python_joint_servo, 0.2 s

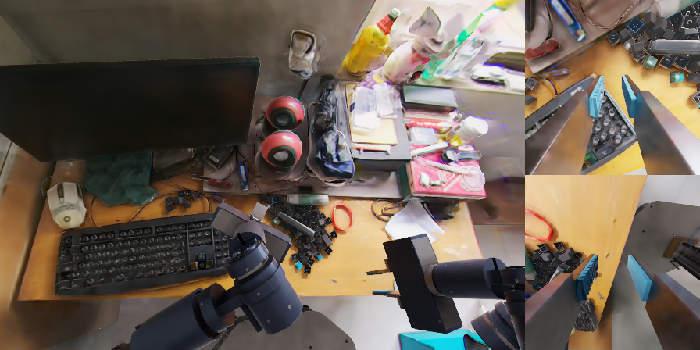R joints 148 -95 38 98 58 -118 -15, 331 -148 101, -2 20 -98, -100 -9 0, 36. L joints -126 -102 148 -85 -12 96 -30, 507 109 50, 34 -14 -93, -53 -84 -6, 22. Camera 386 182 735, 32 -15 -93, -12 -99 12
right.servo_j([2.585, -1.665, 0.671, 1.707, 1.021, -2.067, -0.254])
right.gripper.move(0.036)
left.servo_j([-2.205, -1.778, 2.586, -1.481, -0.211, 1.677, -0.523])
left.gripper.move(0.022)

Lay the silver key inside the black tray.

left.servo_j([-2.176, -1.760, 2.595, -1.599, -0.312, 1.787, -0.324])
left.gripper.move(0.021)
